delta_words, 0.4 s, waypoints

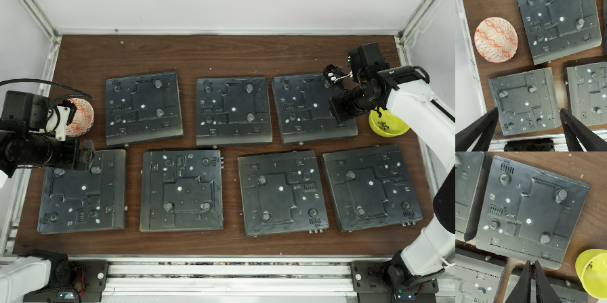R 287 757 407, -13 96 26, 92 1 40, 4. L -355 699 267, 5 95 32, 99 0 -14, 88. Camera 861, 0 93 36, 100 0 0

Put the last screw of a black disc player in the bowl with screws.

R right 146 away 5 tipnear 1 cw 9 close 4 L right 0 tipaway 0 open 1
